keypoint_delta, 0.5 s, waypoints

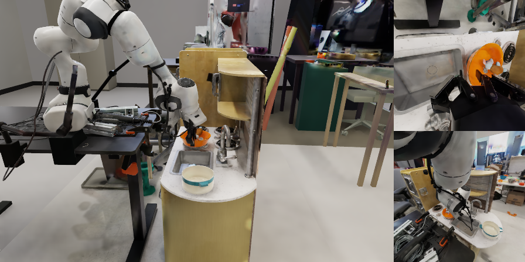R -17 503 1200, 8 91 40, 17 -41 90, 45. Camera 564, 0 35 94, 100 0 0

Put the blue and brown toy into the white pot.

R490442496496496518524496498
